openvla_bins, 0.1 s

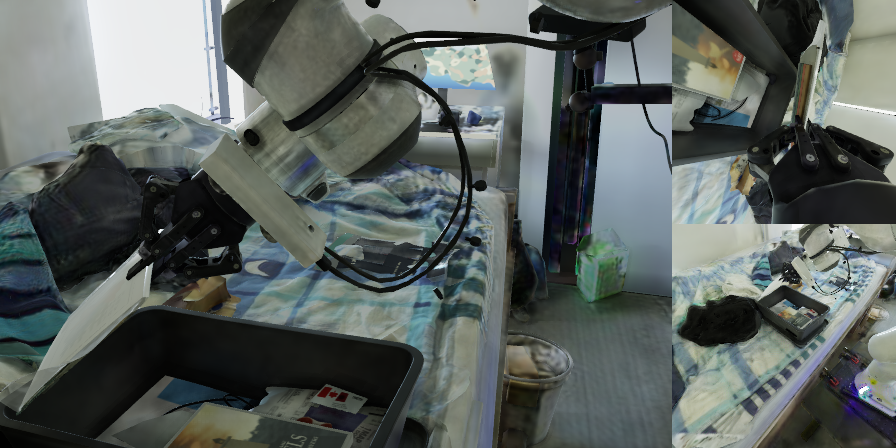R -196 50 653, -75 65 12, -64 -68 -36, 8. Camera 521, 0 -93 -36

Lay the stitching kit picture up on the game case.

134 126 126 128 115 124 0
